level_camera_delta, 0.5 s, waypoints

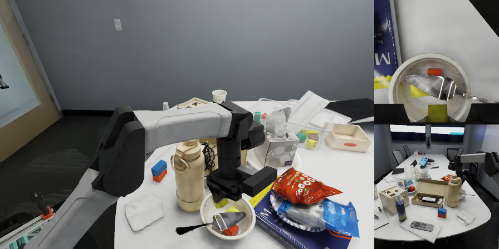R 73 462 362, 7 96 -26, -79 -10 -61, 26. Camera 569, -2 52 85, 100 4 0

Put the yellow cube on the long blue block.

R499491499501500500494
